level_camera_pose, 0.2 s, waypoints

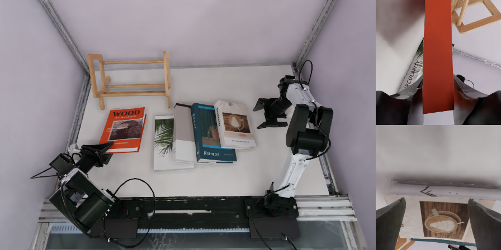R 288 899 517, -22 97 4, 8 6 -99, 81. L -360 863 373, 35 35 87, -2 -93 38, 26. Camera 965, -4 88 48, 100 4 0
R572725379478597504508506401081 L410716343535535587498407538026

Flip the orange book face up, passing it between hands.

R572726375478598497509499400081 L411716343537533587496407537012
